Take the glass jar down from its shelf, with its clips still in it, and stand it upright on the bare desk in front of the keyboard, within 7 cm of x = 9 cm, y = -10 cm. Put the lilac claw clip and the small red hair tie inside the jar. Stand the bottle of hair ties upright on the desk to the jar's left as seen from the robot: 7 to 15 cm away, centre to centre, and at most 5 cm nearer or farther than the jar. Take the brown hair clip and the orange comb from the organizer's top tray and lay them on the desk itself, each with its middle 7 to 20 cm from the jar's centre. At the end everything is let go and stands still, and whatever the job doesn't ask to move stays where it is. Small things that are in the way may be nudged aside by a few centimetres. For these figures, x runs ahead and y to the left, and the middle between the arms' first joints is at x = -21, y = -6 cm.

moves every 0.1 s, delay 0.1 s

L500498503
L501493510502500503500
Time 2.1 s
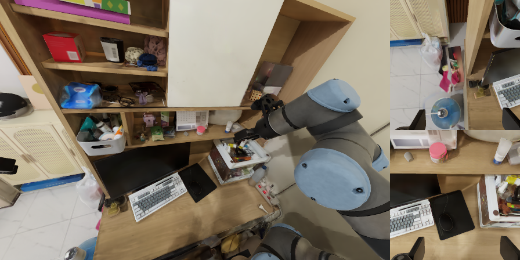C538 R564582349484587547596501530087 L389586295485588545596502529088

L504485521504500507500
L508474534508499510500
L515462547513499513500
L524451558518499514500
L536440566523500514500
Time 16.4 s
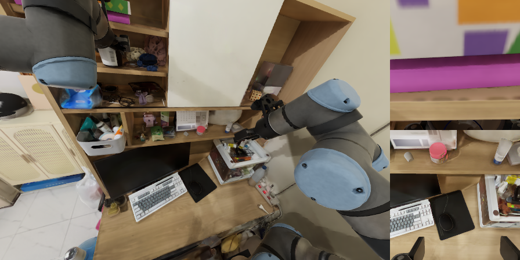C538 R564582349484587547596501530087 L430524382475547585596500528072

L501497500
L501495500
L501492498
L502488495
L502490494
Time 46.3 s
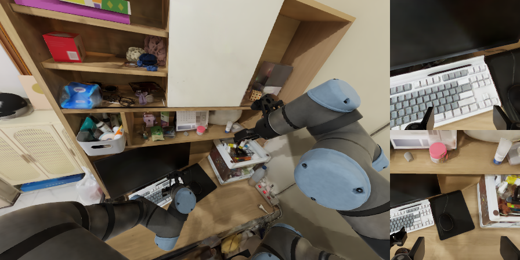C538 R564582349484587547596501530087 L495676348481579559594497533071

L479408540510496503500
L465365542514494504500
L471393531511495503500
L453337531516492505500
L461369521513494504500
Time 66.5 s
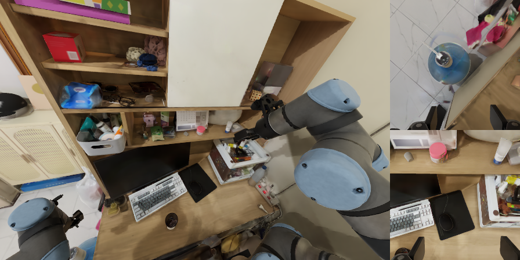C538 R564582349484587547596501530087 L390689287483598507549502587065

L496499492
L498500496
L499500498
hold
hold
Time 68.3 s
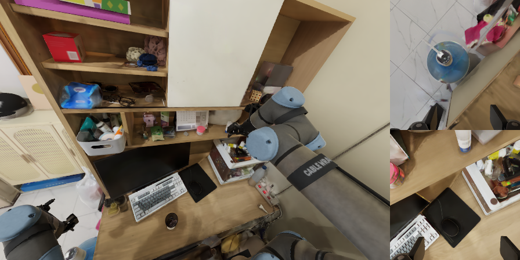C538 R572605373493593537594519472087 L389689285484598509548500588065

R552587555486549513500
R558592548486550513500
R566600545486552513500
R553579533489541511500
R555579527490540510500
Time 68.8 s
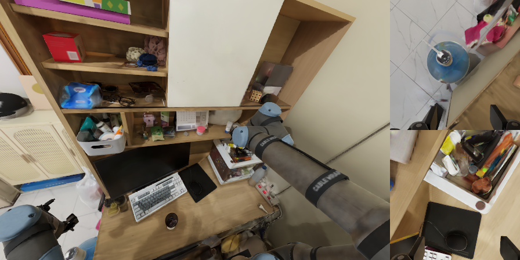C538 R587630387496596527567523430087 L389689285484598509548500588065

R552573520491537509500
R548567515492534508500
R539554511493527506500
R527537506496518504500
R516522504497511503500
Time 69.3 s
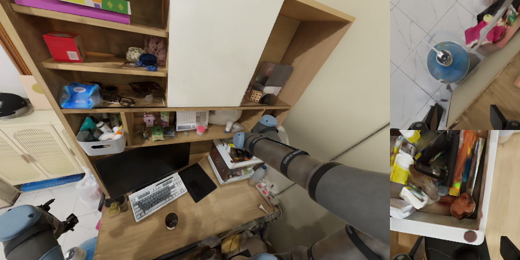C538 R603652393495598519533519408087 L389689285484598509548500588065

R509512502499506502500
R504506501
R502503501
hold
hold
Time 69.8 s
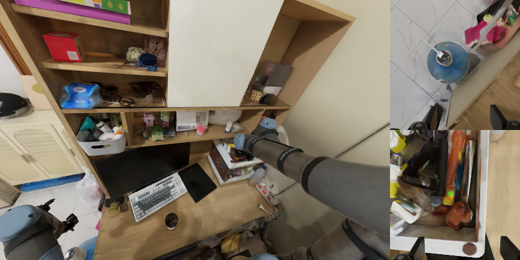C538 R605655393494598518528519406087 L389689285484598509548500588065

hold
hold
hold
R499505502499499499466
R498510505497499499466
R497515507496499498466
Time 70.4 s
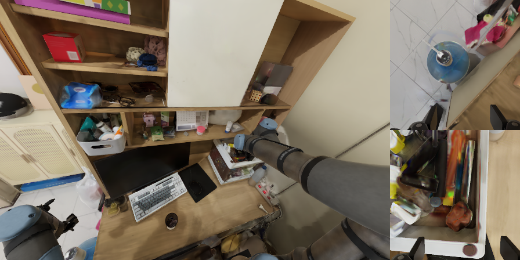C538 R605656394494598518527519406087 L389689285484598509548500588065

R496517510496499498490
R496519510495500498480
R496520511495500498500
R496520511495500498500
R496521511495500498500
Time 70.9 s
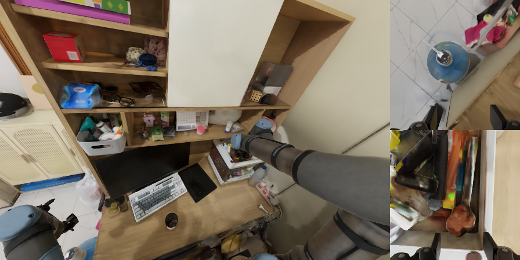C538 R604661396496599513528514405053 L389689285484598509548500588065

R496521511495500499500
R496521511495500499500
R496521510496500499500
R496521509497500499500
R497519506
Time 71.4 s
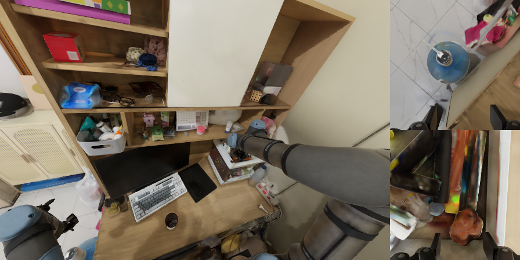C538 R603668399497600508528508404054 L389689285484598509548500588065

R498517504
R498514503
R499513502
R499510501
R499507501
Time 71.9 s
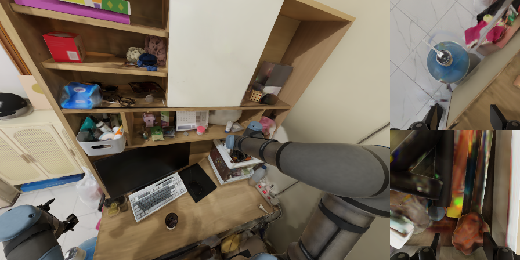C538 R603672400498600507528508404054 L389689285484598509548500588065

R499504501
R499502502
R497499507503499501500
R496498511505499501500
R495497514507499502500
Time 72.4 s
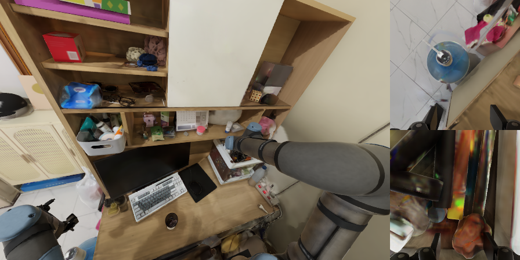C538 R603674401498600508528509404054 L389689285484598509548500588065

R495497515508500503500
R495496515509500503500
R496497512508500503500
R498498506504500501500
R501499500
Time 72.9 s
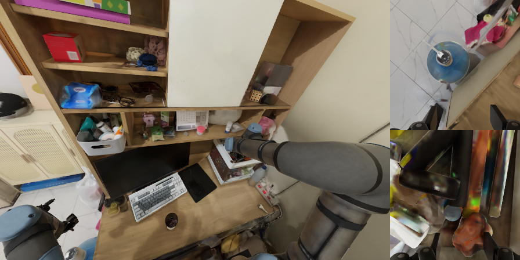C538 R601673405495599516528517406054 L389689285484598509548500588065

R502499495499500500500
R503500493497500499500
R503500491497500499500
R503499491496500499500
R503498492497500499500
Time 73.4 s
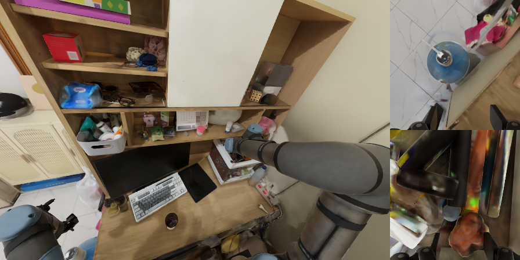C538 R601674404495599515528516405054 L389689285484598509548500588065

R503497493
R503497495
R503497495498500499500
R502497496
R503493494
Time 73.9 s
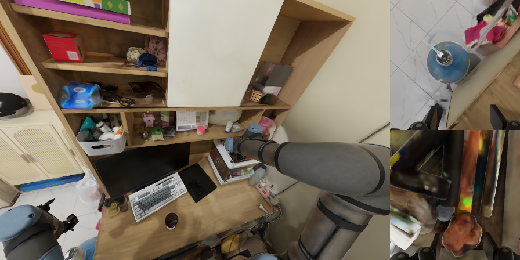C538 R602674402496599512528513405054 L389689285484598509548500588065

R503489494497500499500
R502489495
R502490497
R501492498
R501494499
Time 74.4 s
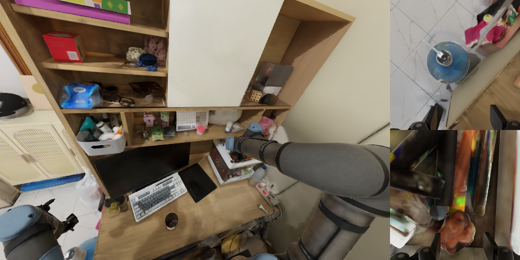C538 R602673401497599510528510405054 L389689285484598509548500588065

R501495500
R501496500
R501496500
R500497500
hold
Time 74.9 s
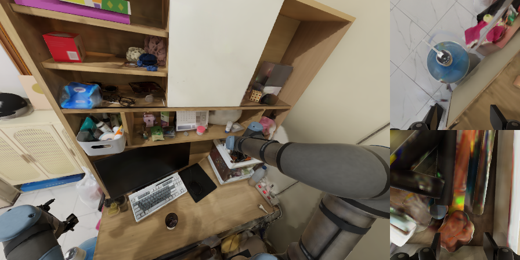C538 R602672400497600509529510405054 L389689285484598509548500588065

hold
hold
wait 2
R500503502499504500505
R500505503497508500505
R499509504495512500505
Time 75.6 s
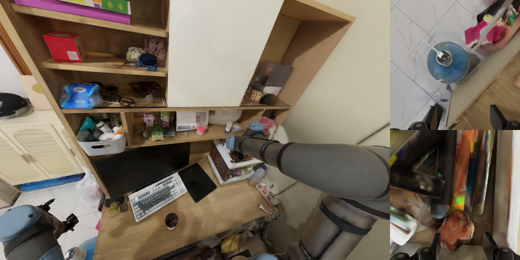C538 R602671401497600510528510404054 L389689285484598509548500588065

R499514505493514500505
R498518504494511500500
R498521504496508500500
R498520503497504500500
R498518502
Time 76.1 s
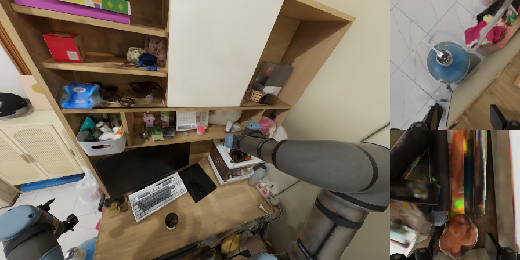C538 R603675402498600505516505401059 L389689285484598509548500588065

R498513502
R498510501
R498506500500500500460
R499504500500500500460
R499503500500500500460
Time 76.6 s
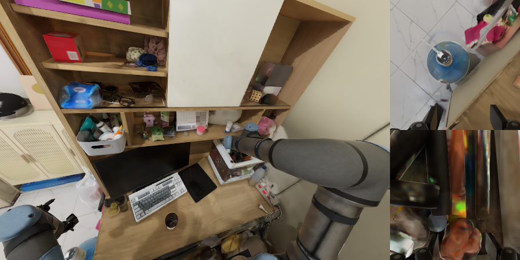C538 R602678403498600504515504401059 L389689285484598509548500588065

R499503499
R499503499500500500460
R499503499500500500460
R499503499500500500460
R499503499
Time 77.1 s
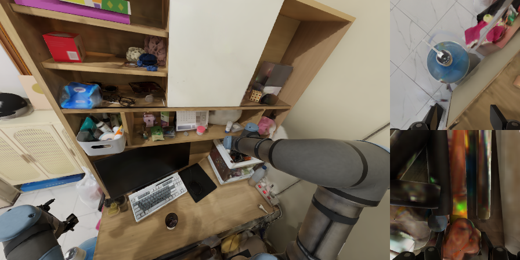C538 R602678403498600505515505401045 L389689285484598509548500588065

R499502498
R499502498
R499502498
R500496498
R500490497
R500484497
R500480498
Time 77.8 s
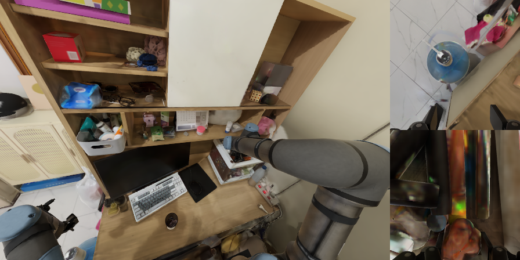C538 R602678402498600504515505401045 L389689285484598509548500588065

R501476498502500500490
R501475497504500501490
R501475496506500502490
R501476495507500502490
R502476495508500503490
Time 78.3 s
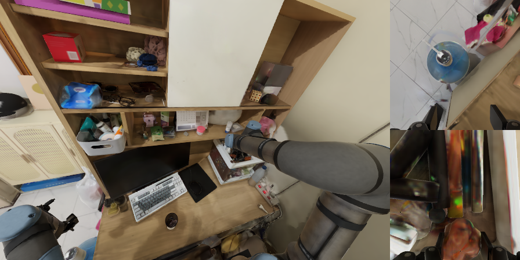C538 R602671401497600507515508401045 L389689285484598509548500588065

R502475495509500503490
R502475495509500503490
R502476495509500503490
R502481496506500502490
R502487497504500501490
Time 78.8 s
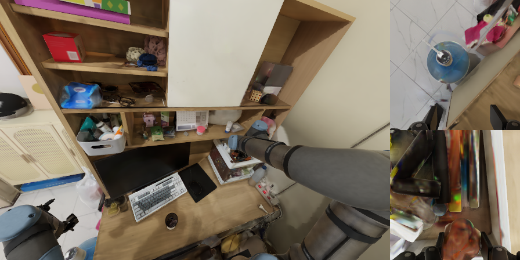C538 R603664400495599516515517402045 L389689285484598509548500588065

R501492498
R501495499
R501497500
R501498500
hold
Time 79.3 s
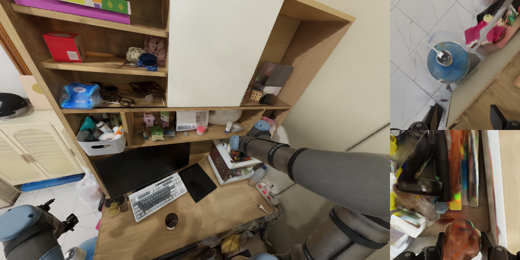C538 R603663399494598518515518403045 L389689285484598509548500588065

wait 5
R476498489501495501490
R427496461503484502490
R385496429505474503490
R395497435504476502490
R405499432504477502490
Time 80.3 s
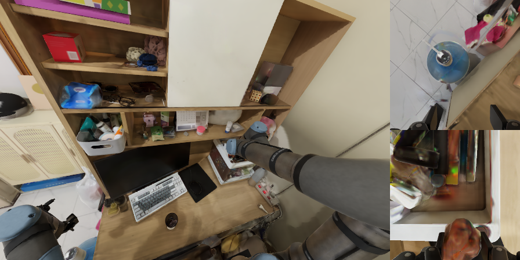C538 R589661392491598519524521405045 L389689285484598509548500588065

R438501452503484502490
R461501468502490501490
R479501482501494501490
R489501491500497500490
R495500496
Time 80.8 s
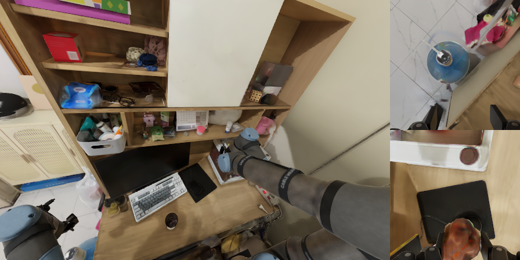C538 R570661379487597520539524411045 L389689285484598509548500588065

R497500498
hold
hold
hold
hold
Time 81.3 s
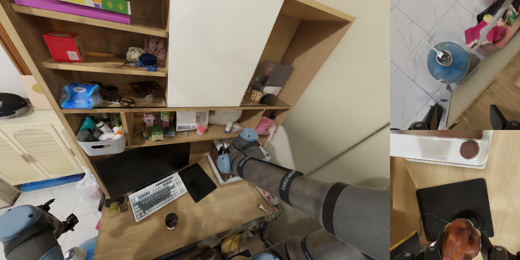C538 R569662378487597520540524411045 L389689285484598509548500588065

hold
R492509501500498500490
R468532499499491499490
R433567492497482497490
R399605475495472495490
R411592476495475495490
R397614454494469493490
R425585461496476495490
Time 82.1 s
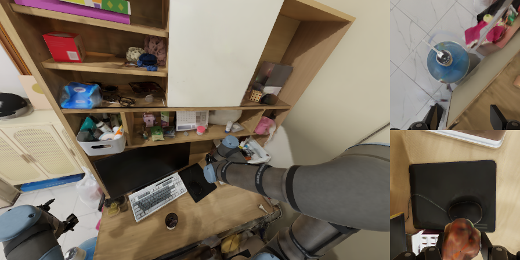C538 R549681375486598514556519419045 L389689285484598509548500588065

R416604438495470493490
R439579449496477495490
R434594429496471493490
R453570444497478495490
R454579429497474494490
